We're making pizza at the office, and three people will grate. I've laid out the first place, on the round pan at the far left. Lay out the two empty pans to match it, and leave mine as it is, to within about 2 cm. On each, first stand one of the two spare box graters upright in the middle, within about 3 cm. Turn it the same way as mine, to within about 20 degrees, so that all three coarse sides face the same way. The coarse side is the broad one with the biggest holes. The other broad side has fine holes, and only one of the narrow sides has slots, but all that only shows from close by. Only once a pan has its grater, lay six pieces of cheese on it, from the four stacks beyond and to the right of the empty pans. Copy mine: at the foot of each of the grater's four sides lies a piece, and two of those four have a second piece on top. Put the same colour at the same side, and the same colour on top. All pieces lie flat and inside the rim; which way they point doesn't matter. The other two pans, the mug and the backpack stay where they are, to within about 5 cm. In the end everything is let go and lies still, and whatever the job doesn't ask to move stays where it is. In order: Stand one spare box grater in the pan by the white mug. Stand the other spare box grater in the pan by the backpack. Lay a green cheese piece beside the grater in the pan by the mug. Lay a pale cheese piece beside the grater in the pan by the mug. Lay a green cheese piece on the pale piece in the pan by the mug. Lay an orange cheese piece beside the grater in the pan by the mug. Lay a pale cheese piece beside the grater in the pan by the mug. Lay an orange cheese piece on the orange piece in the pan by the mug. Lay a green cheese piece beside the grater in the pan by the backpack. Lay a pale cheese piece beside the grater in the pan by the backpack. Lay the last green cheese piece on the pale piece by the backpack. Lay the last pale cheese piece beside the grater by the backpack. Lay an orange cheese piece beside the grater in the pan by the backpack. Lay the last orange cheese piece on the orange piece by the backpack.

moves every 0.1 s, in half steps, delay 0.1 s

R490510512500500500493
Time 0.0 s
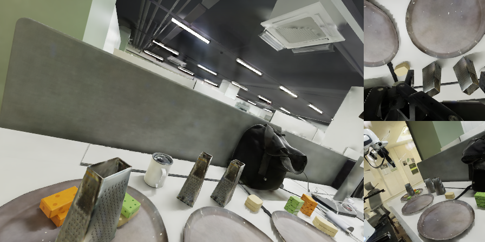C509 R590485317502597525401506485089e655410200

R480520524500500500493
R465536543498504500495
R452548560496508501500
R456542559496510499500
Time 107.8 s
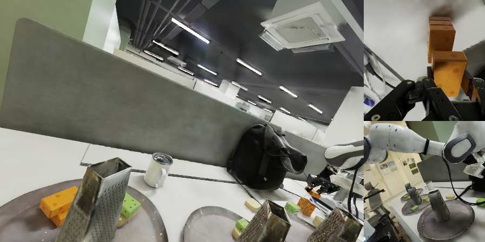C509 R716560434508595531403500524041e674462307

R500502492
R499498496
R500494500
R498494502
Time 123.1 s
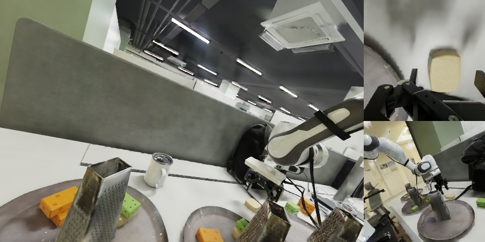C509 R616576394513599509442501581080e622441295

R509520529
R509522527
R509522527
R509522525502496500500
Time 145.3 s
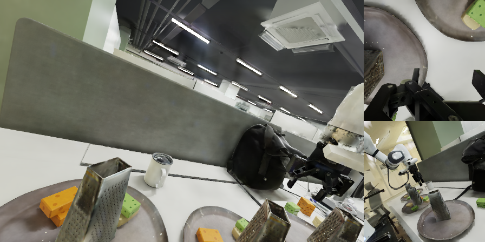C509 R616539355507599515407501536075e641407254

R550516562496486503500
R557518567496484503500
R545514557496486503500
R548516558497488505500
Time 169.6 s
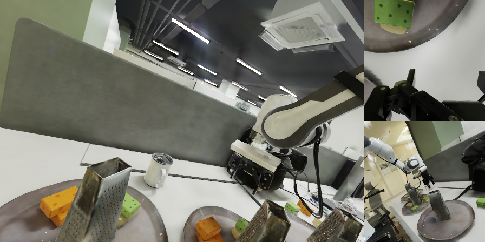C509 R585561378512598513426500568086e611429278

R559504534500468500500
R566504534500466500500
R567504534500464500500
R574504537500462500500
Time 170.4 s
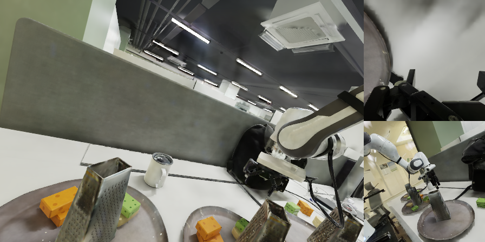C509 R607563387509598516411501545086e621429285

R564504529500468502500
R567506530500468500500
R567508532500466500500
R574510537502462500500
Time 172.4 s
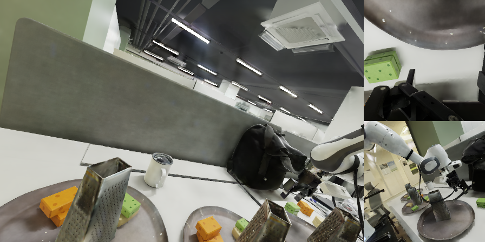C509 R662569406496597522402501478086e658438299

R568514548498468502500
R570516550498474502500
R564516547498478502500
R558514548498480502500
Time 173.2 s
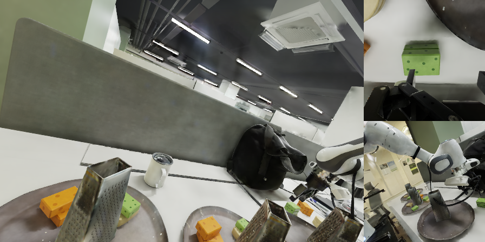C509 R680572415492597521408501460086e669447302

R526510528498492502500
R523510526498492502500
R525510524498492502500
R524508522498492502500
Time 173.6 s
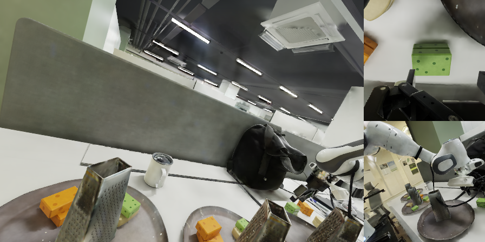C509 R682573417492597521409501459086e671450303

R526508521498492502500
R522506518498494502500
R515504515498494502500
R510504512498494502500
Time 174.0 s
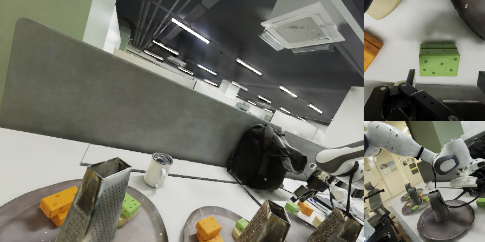C509 R685574419492597521409501459086e672453304

R508502511498492502500
R508502509498492502500
R510500508498494502500
R509500506
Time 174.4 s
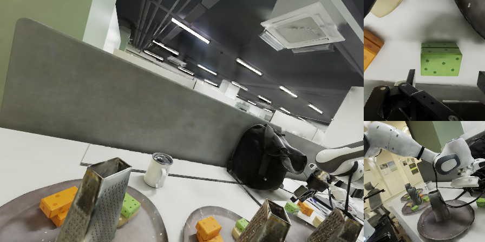C509 R685575419491597521410501457086e672454304

R505500505
hold
R496500501
R496500499
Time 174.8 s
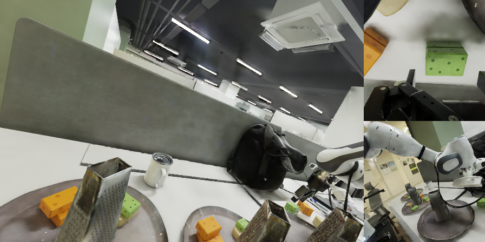C509 R686575420490597520410500456086e674455305

R497500496
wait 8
R500512498
R500522498
R502530500
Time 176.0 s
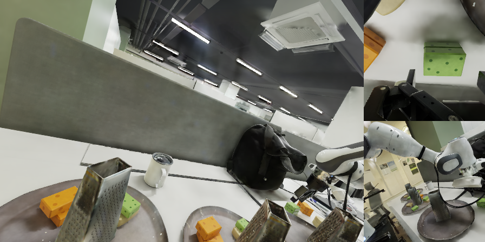C509 R686575420490597520410499456086e674456305

R502526502
R505526505
R506522509
R507522513
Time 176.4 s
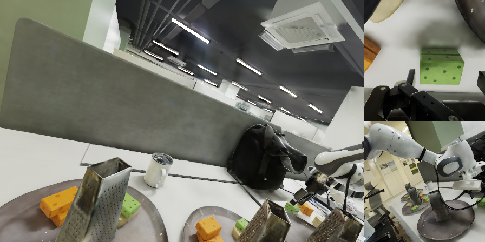C509 R685579418489598518410498456086e674457305

R507522515
R507524517506502497500
R508522519506502497500
R508516519506502497500
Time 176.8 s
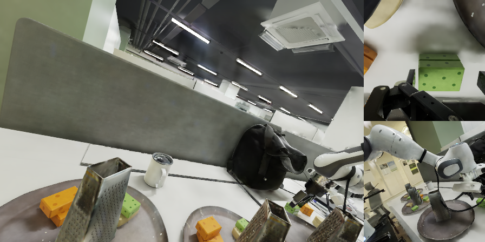C509 R685581417489598517410498456086e674458306

R508510521506502497500
R508506521506502497500
R508504521506502497500
R508504521506502499500
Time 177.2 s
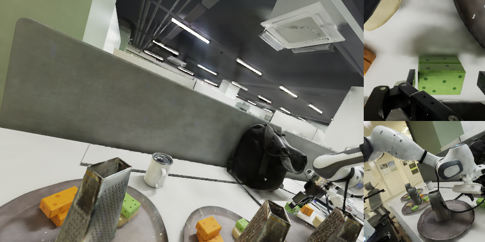C509 R685583417489598517410498456086e674459306

R505504517506502499500
R505506513
R501504508
hold
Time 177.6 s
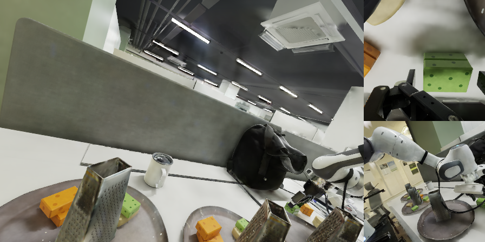C509 R686583420490597520410500456086e674460307

hold
hold
hold
hold
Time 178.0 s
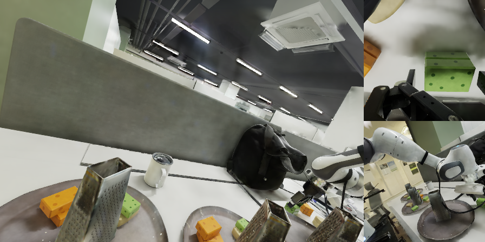C509 R686583420490597520410500456086e674461307

R499498496
R499498496
R499498496
R499498496
R499498496
R499498496
R499498496
R499498496
R499498496
R499498496
R499498496
R499498496
R499498496500500500460
R499498496500500500460
R500498498500500500460
R500498498500500500460
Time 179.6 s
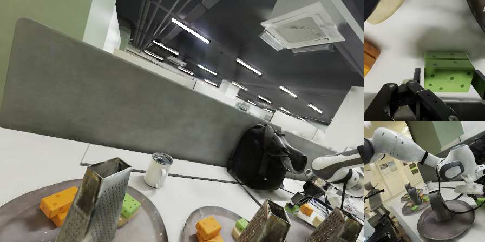C509 R686584420490597520410500456072e674461307

R500498500500500500460
R500498500500500500460
R500486500500500500460
R500474500500500500460
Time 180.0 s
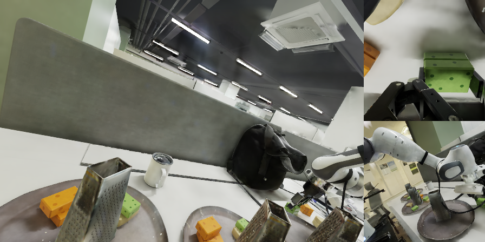C509 R686583420490597520410500456061e674460307

R500446500
R500422498
R499434496
R498456490
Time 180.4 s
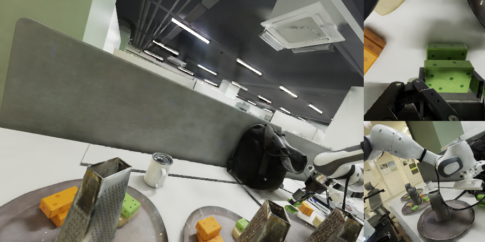C509 R686577421491597522410502457061e673457306

R497482486494500503490
R497500486494500503490
R496506489494498503490
R497504493
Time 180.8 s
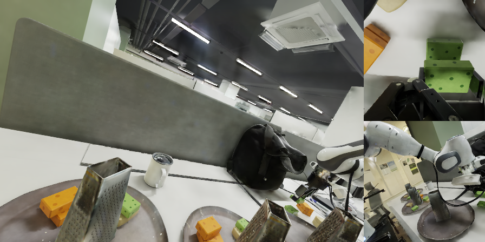C509 R686572421491597522410502457061e673453304

hold
R498496502
R499496504
R499496506
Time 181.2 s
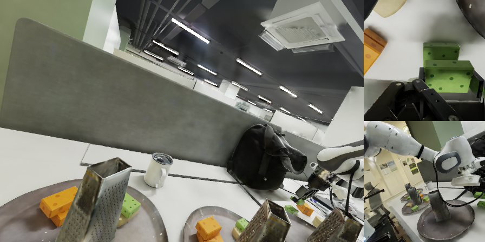C509 R686573419490598520410500457061e673453304

R501496506
R501498506
R501500504
hold
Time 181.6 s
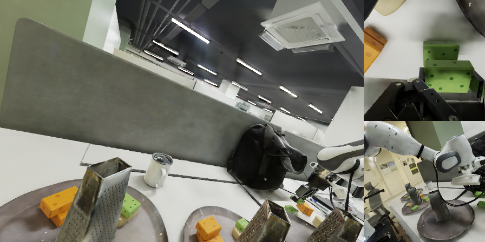C509 R686572420490597520410500457061e673453304

hold
hold
hold
hold
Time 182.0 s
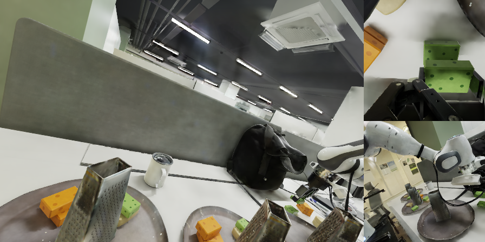C509 R686572420490597520410500456061e673453304

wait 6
R507500482
R511496463
R518492435500490500490
R524486412502482500490
R521478408502480500490
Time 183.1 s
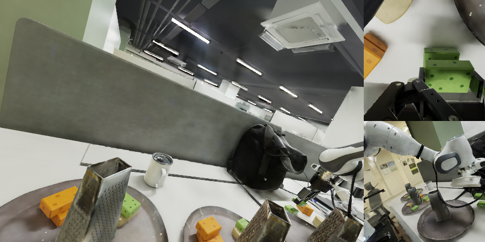C509 R688574416489598518411499454061e675452303

R522474398504476499490
R518474393504472499490
R517478387504468499490
R513480406504476497490
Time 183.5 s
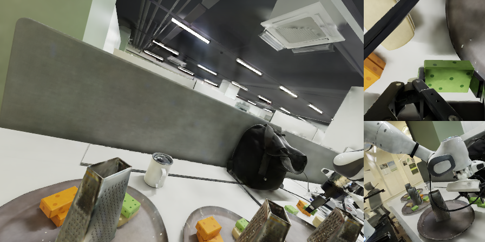C509 R692573405486598517418498442061e680446297

R510484404504476497490
R508486401506474497490
R508490393506470497490
R508490411505478495490
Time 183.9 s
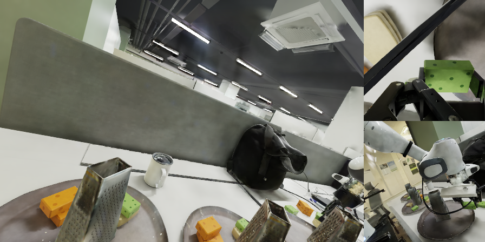C509 R694573393483597515427497432061e684440291

R507492405505476495490
R500494402505474495490
R496498393503470495490
R497496411503476495490
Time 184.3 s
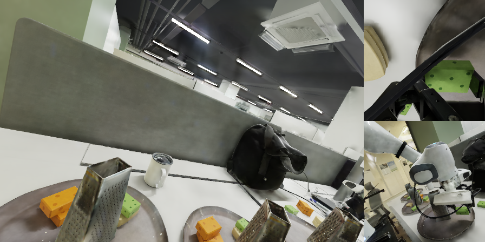C509 R696574381480597513437497423061e687435286

R495498409505476493490
R490502406505474493490
R485506397505470493490
R488504413505476493490
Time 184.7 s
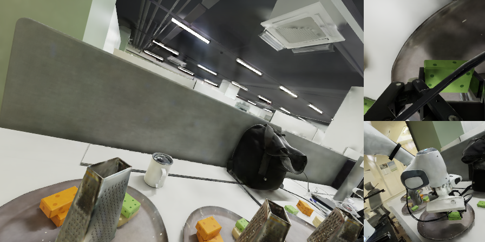C509 R695577369478597510447497415061e690432281

R487508419505482493490
R486512427505486493490
R485514432505488495490
R487514439505490495490
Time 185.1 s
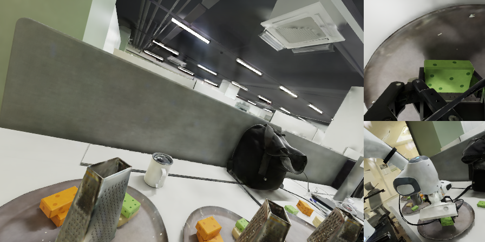C509 R693580359477597508456497410061e691431278

R491508451505494495490
R495508464505496493490
R498508476505498493490
R499510484503500493490
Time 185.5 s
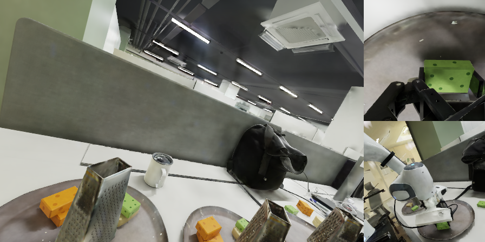C509 R691583353477597508459497409061e692431277

R502514487503500495490
R504518489503500495490
R504522491505500495490
R505522493505500495490
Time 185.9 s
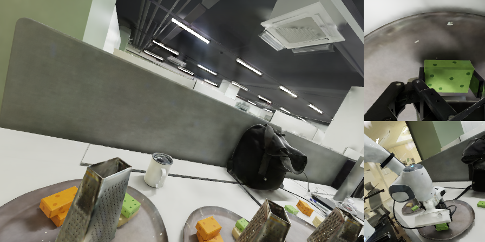C509 R690585351477597507460497408061e692431277

R503518495505500493490
R503512495503500493490
R504506497503502493490
R504504497503502495490
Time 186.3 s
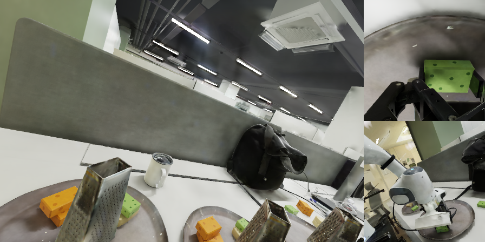C509 R690587351477597507460497408061e693432278

R504502499503502495490
R506502499503502495490
R504502497503502495490
R499502496
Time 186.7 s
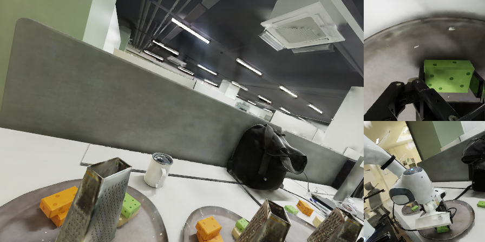C509 R691587351478597508460499408061e693432278

R497500496
R497498496
hold
hold
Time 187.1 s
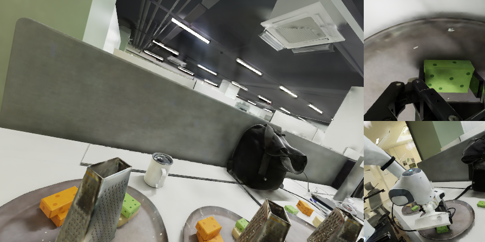C509 R691587351479597509460500408061e693432278

hold
hold
hold
hold
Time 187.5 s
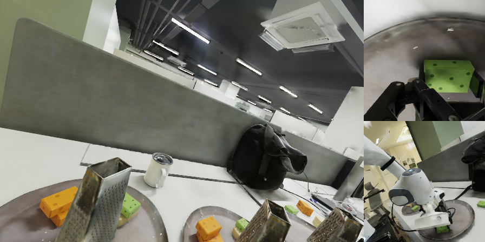C509 R691587351479597509459500409061e693432278

hold
hold
hold
R502498502
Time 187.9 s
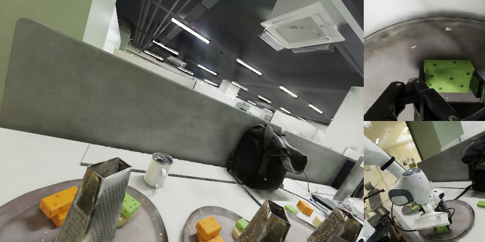C509 R690587351479597509459500409061e693432278

R504498501
hold
hold
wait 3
R500500500500500500520
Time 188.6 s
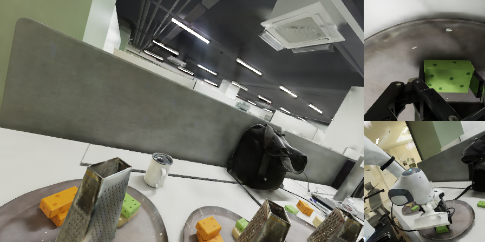C509 R691587351479597509459500409061e692432278

R500500500500500500520
R500500500500500500520
R500498500500500500512
R498482500
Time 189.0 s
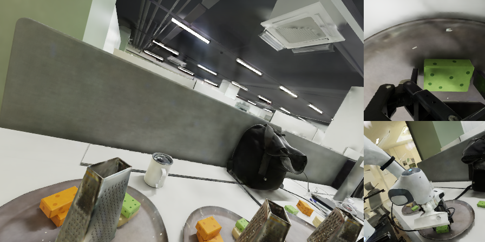C509 R691587351479597509459500409079e692432278

R498466500
R504440511
R508418521
R520416539496500501500
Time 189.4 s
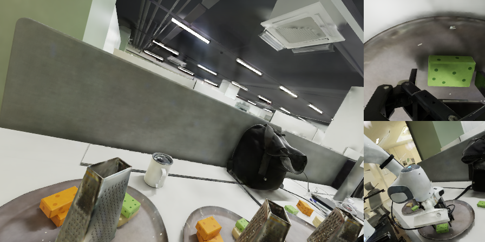C509 R692583352481598510460502409081e691430277

R531422555
R535436567
R535454579496502503500
R534468585
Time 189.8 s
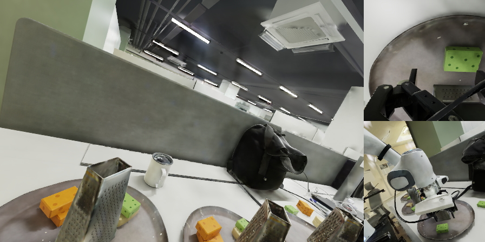C509 R696572358483598509460502408081e688425274

R535478587496500503500
R538494593
R542508596496500503500
R545518597
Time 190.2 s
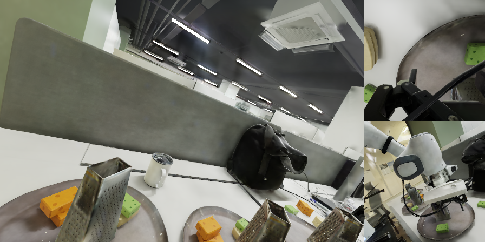C509 R703564370484598509460502408081e687427276

R547528599496500503500
R549536601
R549540601494500501500
R546546595
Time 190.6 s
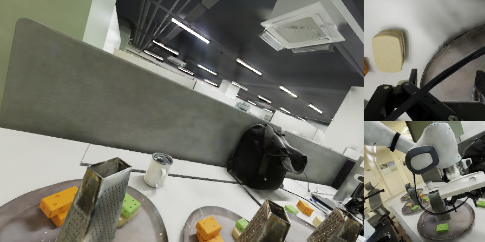C509 R709564383486599508460502408081e689434282

R540550584
R534550573
R530548560
R525542548
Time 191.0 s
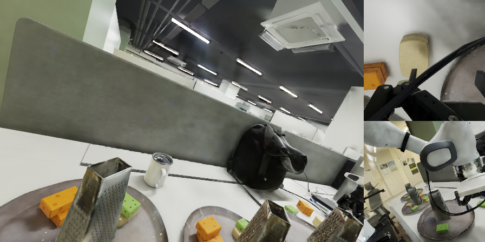C509 R714567393487599507461501408081e691443289

R520540539
R516536532
R513536526
R512536522
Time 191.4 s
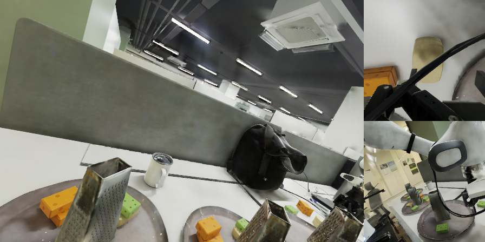C509 R717569398486599507460501408081e692449293

R512536520
R512536520
R509534517
R507530513
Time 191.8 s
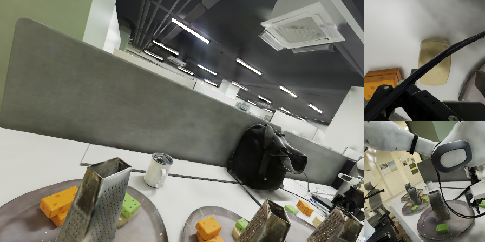C509 R718571400486599507460501408081e692452294

R505528507
R505524505
R504524501
R502524502
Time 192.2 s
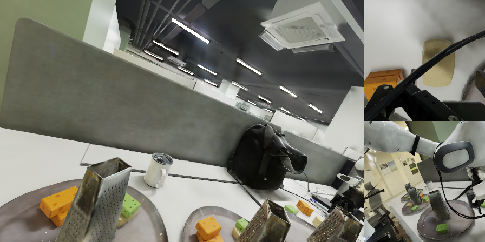C509 R719572401486599507460501408081e693454295

R502522502
R501516504
R501508504
hold
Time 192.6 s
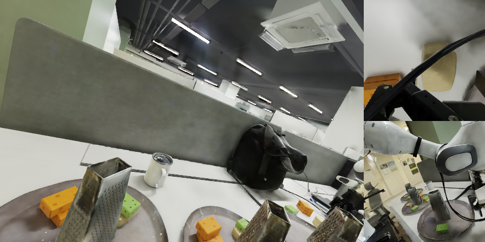C509 R719575401485599506459499409081e693457296

R500496500
R500494498
R499496496
R497496496
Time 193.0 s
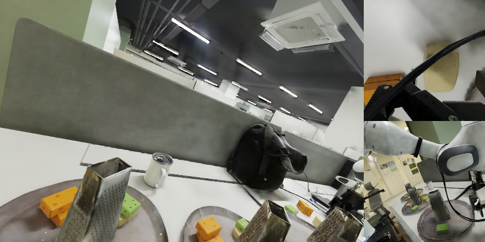C509 R719575402485599506460500408081e693458296

R497496496
R497496496
R497496496
R497496496
R497496496
R497496496
R497496496
R497498496
R497498496
R497498496
R497500496
hold
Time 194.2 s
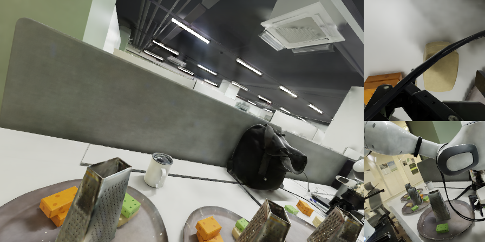C509 R719574402485599506460500408081e693458296

hold
hold
hold
hold
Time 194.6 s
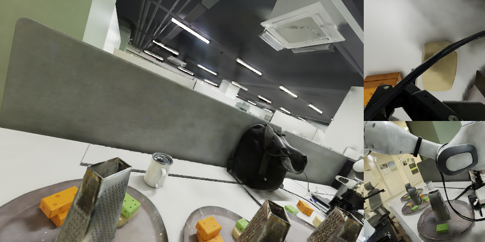C509 R719574402485599506461499408081e693457296

R501514504502502498500
R501524508502506498500
R502530510502506498500
R503534514502506498500
R503538518504506497500
R502540520504506497500
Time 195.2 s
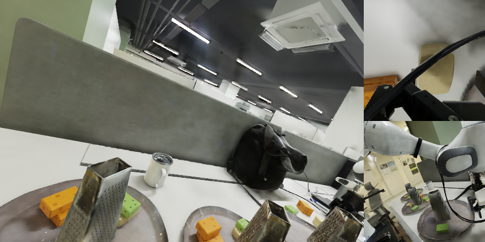C509 R718576400485599504461498408081e693458296

R502540522504506497500
R504540522504506497500
R504538524506506497500
R507530525506506497500
